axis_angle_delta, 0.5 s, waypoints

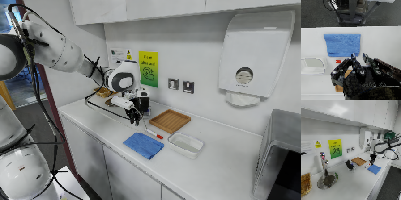R 483 19 106, 0 -1 -100, -6 100 0, 34. Camera 28 -549 569, 66 64 -41, 69 -72 -2

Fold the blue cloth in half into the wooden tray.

position: -1.3 1.0 -6.0; rotation: -0.09 -0.73 0.67 0.1; gripper: 3.4
